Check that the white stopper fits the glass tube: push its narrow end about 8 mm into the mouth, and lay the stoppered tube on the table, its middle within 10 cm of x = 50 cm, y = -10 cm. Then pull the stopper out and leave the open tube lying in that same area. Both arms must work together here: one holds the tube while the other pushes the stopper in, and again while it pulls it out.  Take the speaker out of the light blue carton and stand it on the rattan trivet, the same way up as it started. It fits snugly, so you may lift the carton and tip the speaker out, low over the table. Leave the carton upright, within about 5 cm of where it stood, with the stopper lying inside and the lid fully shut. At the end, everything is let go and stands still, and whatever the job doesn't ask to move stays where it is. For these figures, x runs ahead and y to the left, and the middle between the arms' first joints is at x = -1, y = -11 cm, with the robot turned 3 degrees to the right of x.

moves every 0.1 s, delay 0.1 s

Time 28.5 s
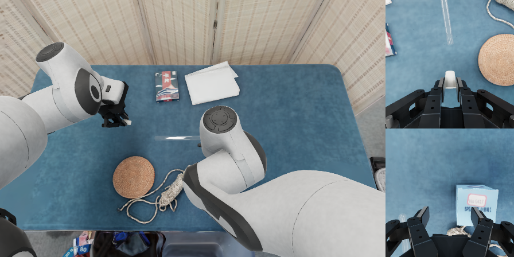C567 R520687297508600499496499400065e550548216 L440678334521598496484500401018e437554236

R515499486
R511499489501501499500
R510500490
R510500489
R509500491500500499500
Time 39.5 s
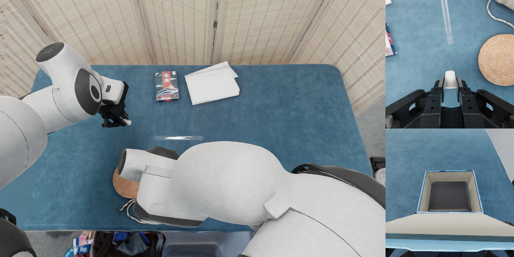C567 R515701287574567498497501400066e532567243 L440678334521598496484500401018e437554236

R500498499
R500498499
hold
hold
R502498500500499503490
R505498500500499507490
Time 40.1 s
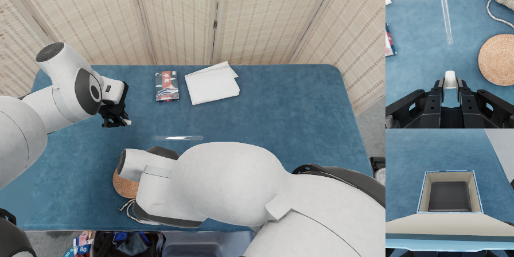C567 R515701286574567498497500400066e533566242 L440678334521598496484500401018e437554236

R510495499501499514490
R513494499501498518490
R514493498501497520490
R514494497501497519490
R513496498500498520490
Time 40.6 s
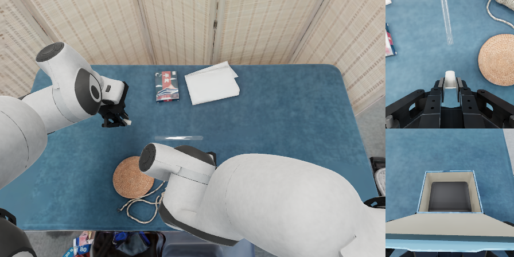C567 R520698287554584500500500400066e543556231 L440678334521598496484500401018e437554236

R514496499500498520490
R514496501500498521490
R513496500501498520490
R513497500500498520490
R513497500500498520490
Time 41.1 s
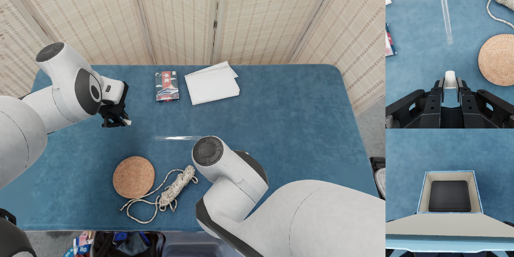C567 R527696287521598501504500400066e551549218 L440678334521598496484500401018e437554236

R514498501500498521490
R514499501500497521490
R513500502499497521490
R514500504499498522490
R516500505500498523490
